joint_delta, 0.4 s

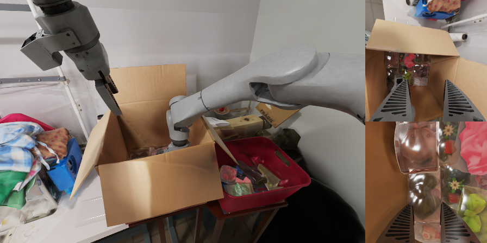R joints 53 -1 -128 -80 63 -44 49, 431 19 66, -16 -3 -99, 97 19 -17, 66. L joints -125 47 144 -122 102 -60 41, 471 221 473, 40 -6 -91, 87 33 36, 86. Base. Camera 49 28 662, 84 -3 -53, -3 -100 1

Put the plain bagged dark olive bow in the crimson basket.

R594444516418518486515496 L500500500500500500500501 B500500500
